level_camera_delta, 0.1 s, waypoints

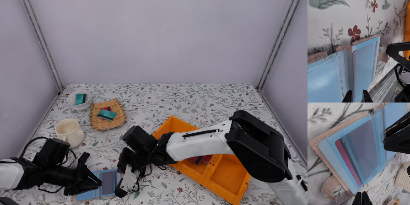R -133 637 376, -68 73 12, -72 -69 12, 0. L -206 642 324, 74 66 11, 65 -75 13, 12. Camera 668, -1 65 76, 100 2 0

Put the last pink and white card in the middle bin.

R499499500500501500500 L506503504500499498501
